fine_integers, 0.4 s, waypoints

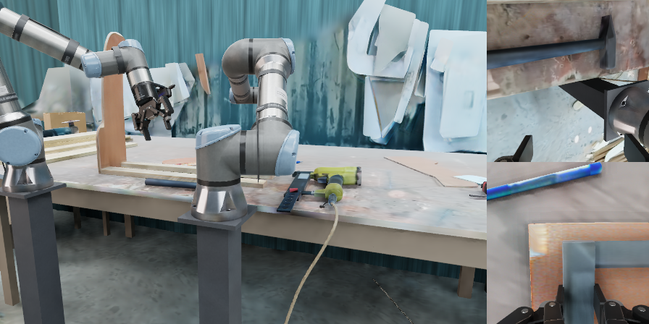R 803 -253 40, 0 0 -100, -48 88 0, 31. L 125 -89 189, -16 -42 -89, -5 -90 43, 88. Camera -825 -745 328, 91 35 -20, 36 -93 0
80287,-25329,4016,7788,-30381,40,3137,12500,-8897,18948,26874,-1107,-2013,8760

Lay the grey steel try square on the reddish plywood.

80307,-25322,2987,7769,-30385,38,40,12523,-8911,18966,26882,-1108,-2028,8760
